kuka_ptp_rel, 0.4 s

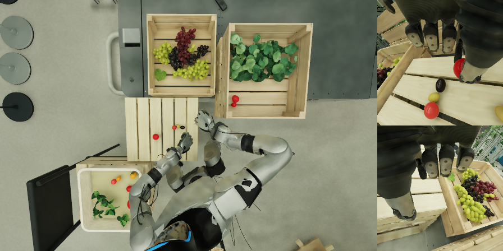R joints -11 -76 58 -25 -58 22 5, 172 -210 275, -15 -7 -99, 85 50 -16, 58, tips -15 57 143, -14 135 146, -20 81 88, -31 82 80, -48 89 77. L joints -45 18 -94 22 88 0 -1, 138 -57 176, 14 10 -98, -2 -99 -11, 24, tips 7 74 140, 5 113 141, 11 84 89, 24 88 82, 39 94 78. Camera 252 -172 987, -8 6 -99, -56 -83 0

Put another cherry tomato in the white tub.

R: GRIP(59.7)
L: PTP_REL {A1 1.11, A2 17.75, A3 0.78, A4 -15.83, A5 -0.66, A6 2.46, A7 1.04}
L: GRIP(0.0)
